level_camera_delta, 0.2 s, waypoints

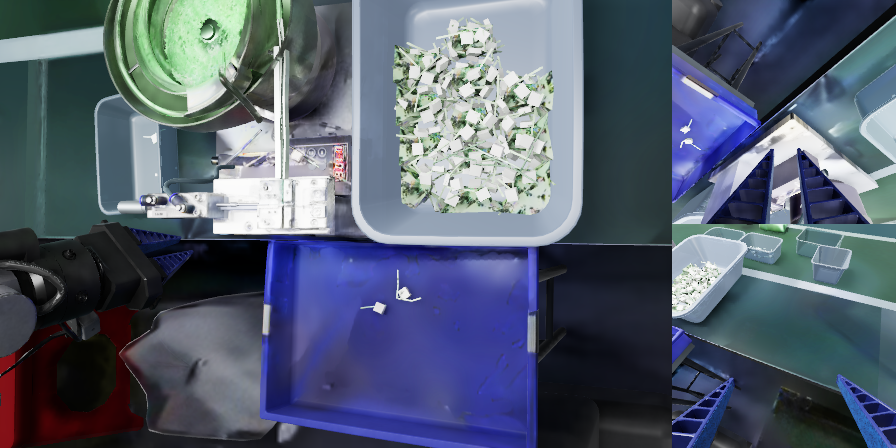R 208 656 -72, -31 60 74, 92 2 38, 103. L -568 754 -12, 14 98 16, -72 -1 70, 25. Camera 856, -41 91 2, 91 41 0

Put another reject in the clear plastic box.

L506500490498500499501
